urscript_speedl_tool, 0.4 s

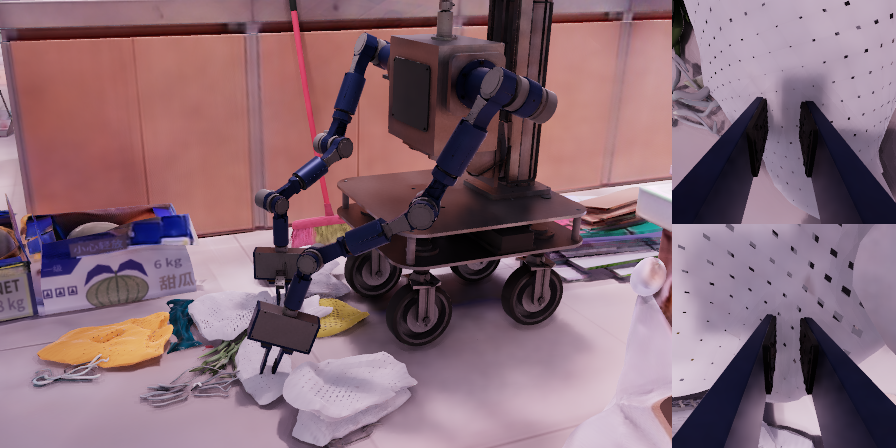R -154 933 1872, 0 100 0, -100 0 7, 14. L -168 933 1509, -34 94 -1, 93 34 11, 20. Camera 960, 0 34 94, 100 0 0

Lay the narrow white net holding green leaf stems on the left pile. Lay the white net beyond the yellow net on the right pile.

speedl(in_tool([-0.004, 0.000, -0.097, 0.00, 0.00, 0.00]), a=5) # right
rq_move(255) # right
speedl(in_tool([0.001, -0.029, -0.098, -0.01, 0.00, -0.01]), a=5) # left
rq_move(255) # left
